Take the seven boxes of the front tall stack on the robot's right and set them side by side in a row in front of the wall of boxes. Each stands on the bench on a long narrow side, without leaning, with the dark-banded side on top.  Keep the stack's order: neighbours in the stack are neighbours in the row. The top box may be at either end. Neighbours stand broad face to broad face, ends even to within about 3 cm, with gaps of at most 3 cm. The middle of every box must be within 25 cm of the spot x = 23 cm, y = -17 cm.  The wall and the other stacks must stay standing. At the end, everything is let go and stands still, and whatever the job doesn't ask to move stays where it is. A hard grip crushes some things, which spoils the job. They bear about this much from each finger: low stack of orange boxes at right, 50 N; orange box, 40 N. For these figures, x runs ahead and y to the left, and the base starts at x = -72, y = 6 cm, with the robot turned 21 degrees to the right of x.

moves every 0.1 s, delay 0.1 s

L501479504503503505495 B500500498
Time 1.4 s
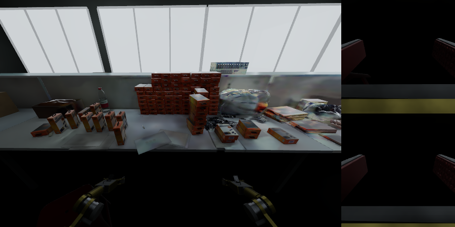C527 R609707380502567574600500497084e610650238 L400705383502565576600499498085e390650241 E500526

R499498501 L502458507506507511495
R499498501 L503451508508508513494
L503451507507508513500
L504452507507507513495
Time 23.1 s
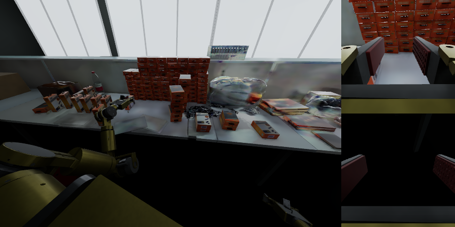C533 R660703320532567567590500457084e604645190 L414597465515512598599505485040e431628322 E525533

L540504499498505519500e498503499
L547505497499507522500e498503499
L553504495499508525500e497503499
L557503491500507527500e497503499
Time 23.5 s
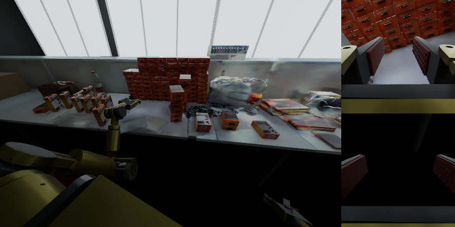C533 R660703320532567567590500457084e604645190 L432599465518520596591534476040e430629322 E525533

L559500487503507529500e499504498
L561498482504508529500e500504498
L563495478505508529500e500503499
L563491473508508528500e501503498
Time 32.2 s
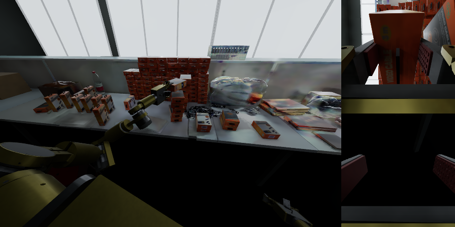C533 R660703320532567567590500456084e604645190 L503562435548500588500600499043e406613345 E525533

L485509528494497495500e500501499
L477513539492496492500e499502498
L467518549490495490500e499503497
L458523556487494486500e500503496
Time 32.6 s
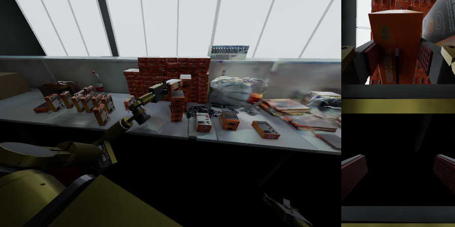C533 R660703320532567567590500456084e604645190 L495566448544504590509599491043e406614344 E525533

L448528560485493482500e500503496
L439531560485492478500e501504495
L431535558485491475500e502505494
L425540553485490472500e502505494
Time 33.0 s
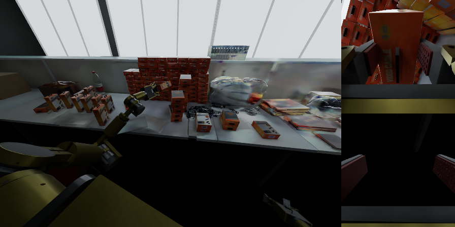C533 R660703320532567567590500456084e604645190 L472579473537512592538588473043e406615342 E525533

L421543546486489468500e503505493
L420546538487488467500e504506493
L421548530489487467500e504505493
L424548522491487468500e504505493
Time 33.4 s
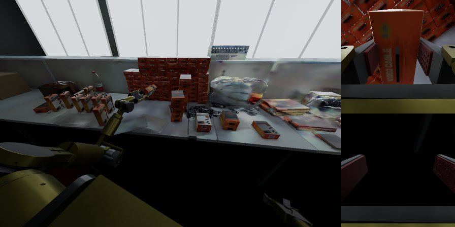C533 R660703320532567567590500456084e604645190 L439598491528515595578553468043e407618339 E525533

L430548514493487470500e505505494
L440544508495488473500e505504495
L452539503495490478500e504503496
L464529501497492484500e503502497
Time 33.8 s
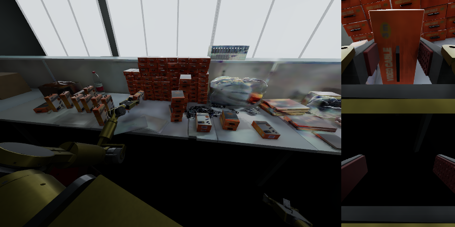C533 R660703320532567567590500456084e604645190 L411618496517515597597512481043e409620337 E525533

L479516500499495491500e502501498
L493506500499498497500e501501499
hold
hold
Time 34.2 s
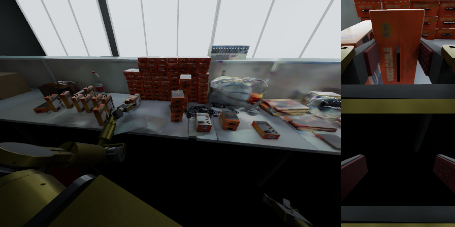C533 R660703320532567567590500456084e604645190 L404624496513516598599501487043e410620336 E525533

hold
hold
L499506499
L498512499
L498515499
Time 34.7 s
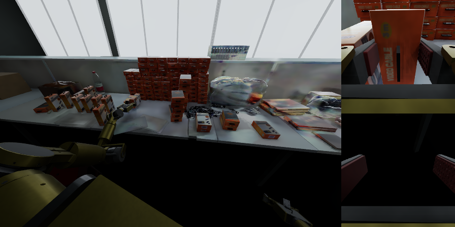C533 R660703320532567567590500456084e604645190 L404625496513515598599500487043e409620336 E525533

L498514499501500499500
L498511500
L498509500
L499505500
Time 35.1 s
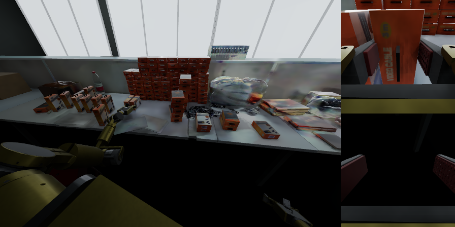C533 R660703320532567567590500456084e604645190 L403631496513514598599499487043e406622334 E525533

L500504500
L500502500500500501514
L500501499500500501509
L500500499500500500506
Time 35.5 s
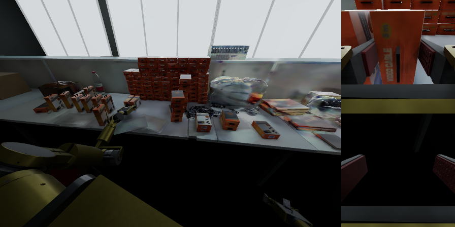C533 R660703320532567567590500456084e604645190 L403631496513514598599499487049e406622334 E525533

hold
L497487480
L495474459
L493471452500500500495
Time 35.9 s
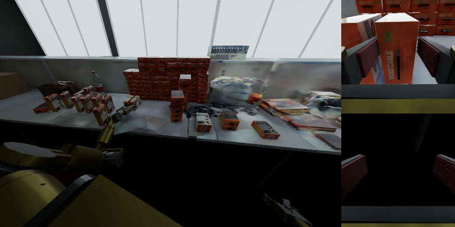C533 R660703320532567567590500456084e604645190 L403627490514514598599500486052e408625330 E525533

L492471452500500500495
L507470456500499500492
L523469460500500500494
L537469470500500499495
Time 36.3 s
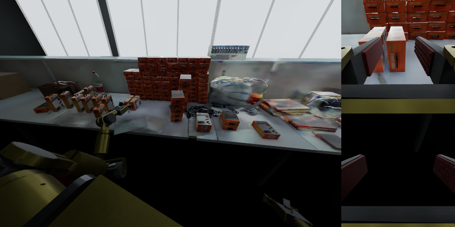C533 R660703320532567567590500457084e604645190 L403614471513514598599501487044e417632320 E525533

L543469479
L548467487
L549466492
L529480497e518493501
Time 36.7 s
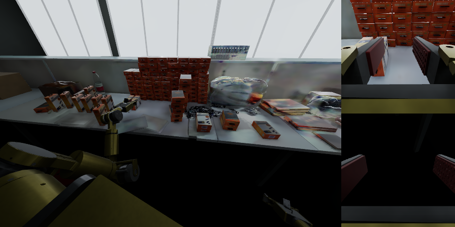C533 R660703320532567567590500456084e604645190 L421601463513515598599501487040e434631317 E525533

L509494499e498501500
hold
hold
hold
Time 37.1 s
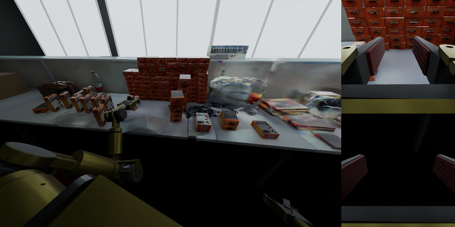C533 R660703320532567567590500456084e604645190 L427598462513515598599500487040e438629318 E525533

hold
L502500500500501502500e498501500
L509500500500502506500e496502500
L520500500500503512500e494503500
L530500499500504518500e493503500
L537500496500505523500e491504501
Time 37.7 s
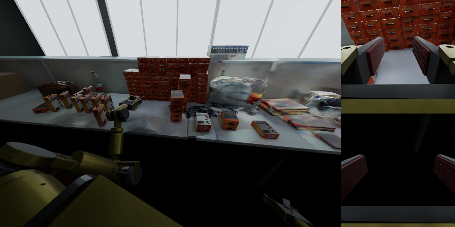C533 R660703320532567567590500456084e604645190 L432597462514516598598512484040e436630318 E525533

L543500493501506527500e489505501
L549499490503507530500e489505500
L554499485505508532500e489505500
L557498479506508533500e488505499
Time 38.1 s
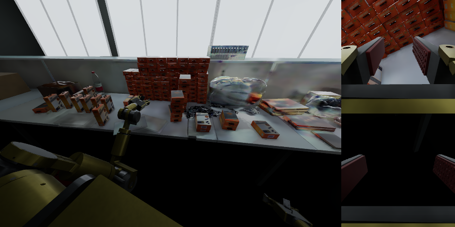C533 R660703320532567567590500456084e604645190 L451596459515519597583551477040e432632318 E525533

L558498474507507533500e489505500
L559496469510507532500e490505499
L560495464511508530500e490506497
L558496459511508527500e492505497
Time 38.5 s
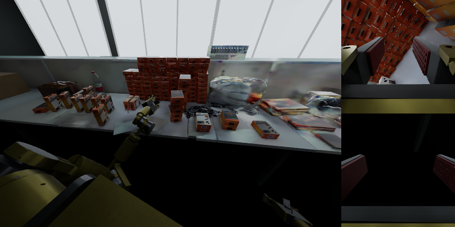C533 R660703320532567567590500456084e604645190 L476595447517515597546586479040e427634318 E525533

L554495456512508523500e492505496
L548496456512508520500e493505495
L541497458511506517500e494504496
L534498463509505513500e496503497
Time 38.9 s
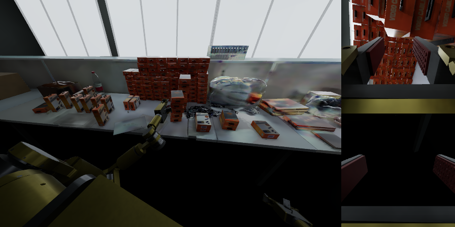C533 R660703320532567567590500456084e604645190 L498592429524504597513599493040e424636316 E525533

L525498472506504509500e497502497
L514499483504503505500e498501498
L505500493e498501499
hold
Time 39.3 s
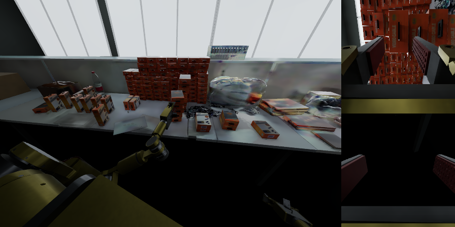C533 R660703320532567567590500456084e604645190 L506592419528500596501600500040e424637315 E525533

hold
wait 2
L503500505500497500495
L506500510500494500495
L508499512500494500492
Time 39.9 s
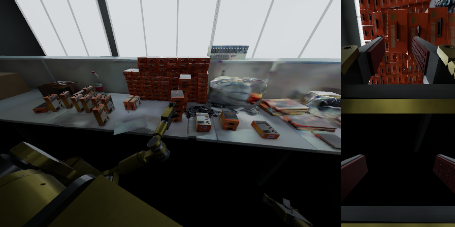C533 R660703320532567567590500457084e604645190 L507592421526499597500600501037e426636315 E525533

L508498512500494500492
L507498511499494499492
L508499511500494499492e517487515
L508499512500494500492e514485518
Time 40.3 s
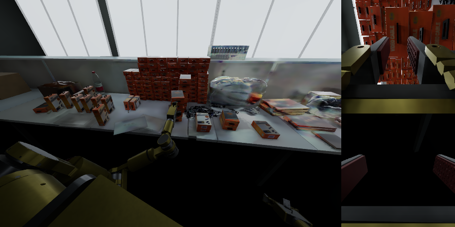C533 R660703320532567567590500456084e604645190 L510592426517500599500600500024e435633317 E525533

L508497512500494501493
L508497512500494500500
L507498511500494500500
L505499512500497500500e505485518
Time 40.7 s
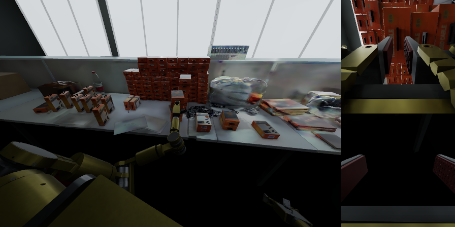C533 R660703320532567567590500456084e604645190 L513592431508500600500600500016e442627323 E525533

L503499513e495486522
L500497514
L500498508501500500495
L500499502500500499495
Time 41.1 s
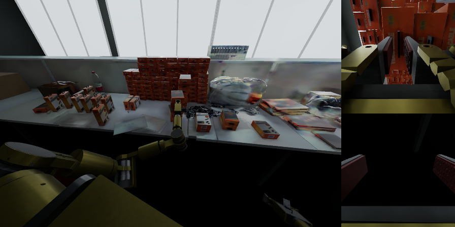C533 R660703320532567567590500456084e604645190 L514592435506500600500600500016e443622329 E525533

L500500500500500500494e496495508
L500500500500500500495e495494510
L500499501500500500495
hold
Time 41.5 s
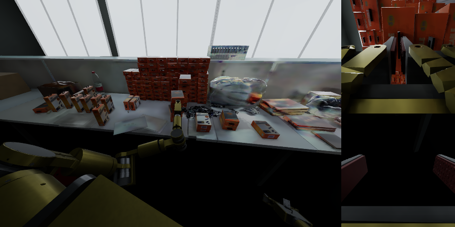C533 R660703320532567567590500456084e604645190 L514592436506500600500600500003e441621331 E525533

L496500495500502500500
L493500490500505500500
L492501489500507500500
L492501489500507500500
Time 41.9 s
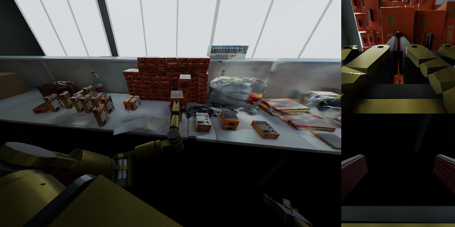C533 R660703320532567567590500456084e604645190 L512591434510500599501600500001e437623330 E525533

L493501491500505500500
L493501491500505500500
L493501489500506500500
L492502488499507500500
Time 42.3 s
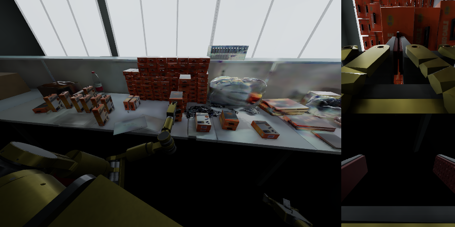C533 R660703320532567567590500456084e604645190 L509591429519499598501600500001e427627329 E525533

L492502489499507501500
L494502491500505501500e482506494
L498503495500502500540e493505494
L500503498499501500540
